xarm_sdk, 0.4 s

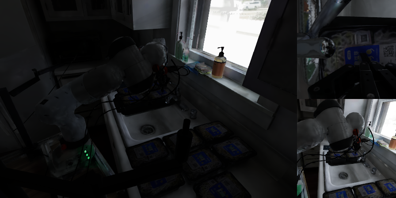R 615 40 122, -1 -17 -99, -97 25 -4, 0. Camera -92 -675 673, 54 66 -53, 78 -63 0
arm.set_servo_cartesian([614.8, 39.7, 121.6, -177.9, -9.4, -105.0])
arm.set_gripper_position(0)

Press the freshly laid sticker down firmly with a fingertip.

arm.set_servo_cartesian([613.3, 42.2, 125.8, -177.9, -9.3, -104.8])
